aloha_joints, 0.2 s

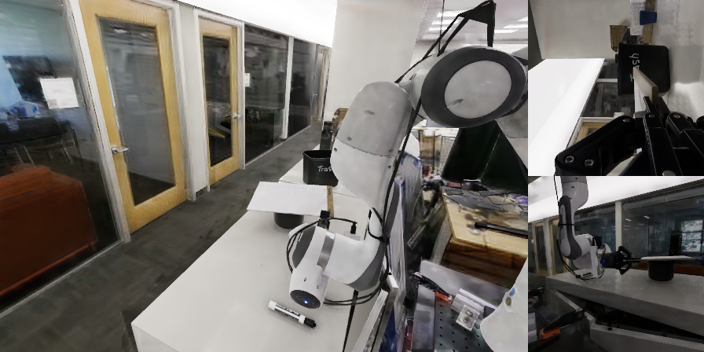R joints 16 43 1 -126 -87 85 79, 491 -134 110, 23 -97 6, 4 -5 -100, 6. Camera 275 600 565, 49 -77 -40, -84 -55 3
[0.279, 0.751, 0.023, -2.191, -1.523, 1.489, 1.379, 0.07]

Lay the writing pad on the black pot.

[0.265, 0.769, 0.022, -2.182, -1.547, 1.528, 1.403, 0.00]
